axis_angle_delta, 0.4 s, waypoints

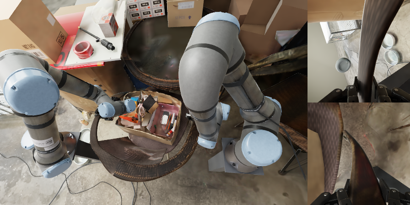R 218 -305 -141, 1 -14 -99, -21 -97 14, 60. L 208 350 -43, -3 87 -48, -24 -48 -85, 29. Camera -122 -203 848, 43 18 -89, 8 -98 -16

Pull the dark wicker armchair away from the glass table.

right position: -4.1 0.4 -0.4; rotation: 0.06 0.13 0.99 2.3; gripper: 2.1
left position: -6.7 0.2 -0.1; rotation: -0.13 0.03 0.99 2.2; gripper: 0.0
